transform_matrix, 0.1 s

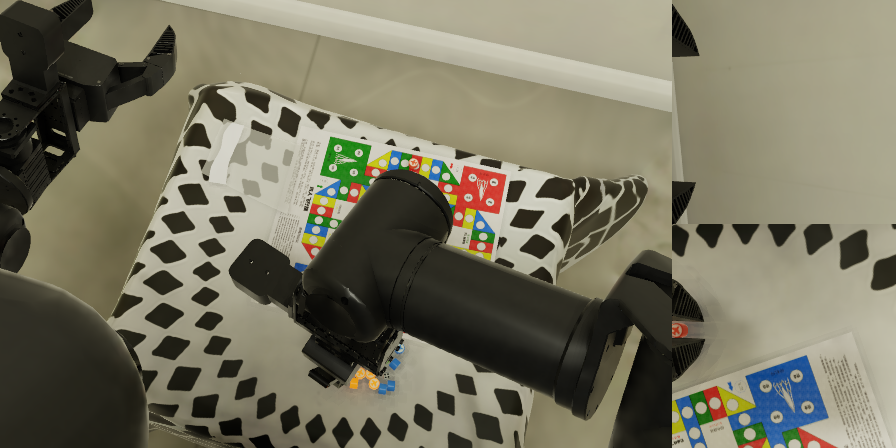R 292 -91 16, 0 1 -100, 94 -34 -1, 13. L 578 218 184, 95 -14 -27, -15 -99 0, 94. Camera 95 -131 967, 35 9 -93, 25 -97 0
right matrix: 0.339 0.941 -0.002 0.292 0.941 -0.339 0.008 -0.091 0.007 -0.005 -1.000 0.016; gripper: 0.013
left matrix: 0.267 -0.146 0.953 0.578 -0.036 -0.989 -0.141 0.218 0.963 0.003 -0.270 0.184; gripper: 0.094

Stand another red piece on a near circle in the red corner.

right matrix: 0.338 0.941 -0.001 0.295 0.941 -0.338 -0.001 -0.093 -0.001 0.000 -1.000 0.016; gripper: 0.004
